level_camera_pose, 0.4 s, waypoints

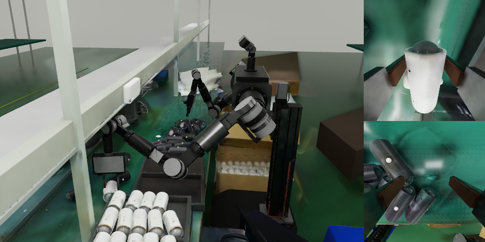R 48 764 2263, -20 98 2, 18 2 98, 74. L -322 790 1278, 1 100 0, 100 -1 8, 52. Camera 854, 0 34 94, 100 0 0
R512691816480598502518502598074 L419697570501600500600499508052

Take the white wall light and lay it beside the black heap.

L419693570500600501600500508035
